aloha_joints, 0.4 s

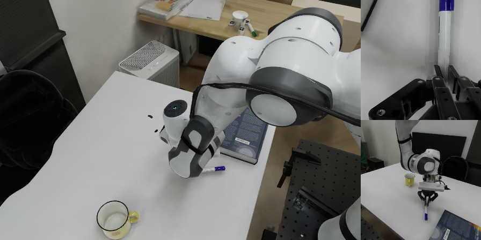R joints 1 44 -11 -124 6 159 -43, 479 -121 25, -15 -8 -99, -49 87 0, 15. Camera 297 411 962, 26 -60 -76, -92 -40 0
[0.011, 0.760, -0.184, -2.171, 0.105, 2.783, -0.746, 0.17]

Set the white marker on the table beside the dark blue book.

[0.002, 0.774, -0.166, -2.168, 0.077, 2.799, -0.709, 0.00]
